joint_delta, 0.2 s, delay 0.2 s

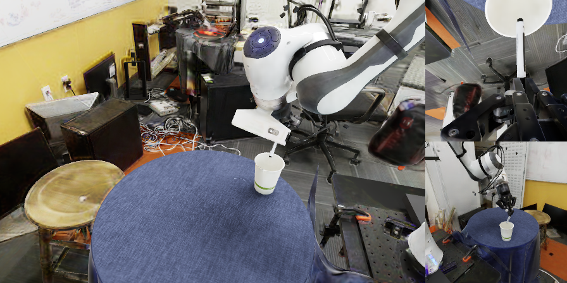R joints 13 2 -26 -139 -42 124 130, 402 -214 210, -24 -52 -82, 90 -43 0, 11. Camera 475 479 631, 14 -80 -58, -98 -20 4

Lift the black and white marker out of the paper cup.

R500545501498502542520489
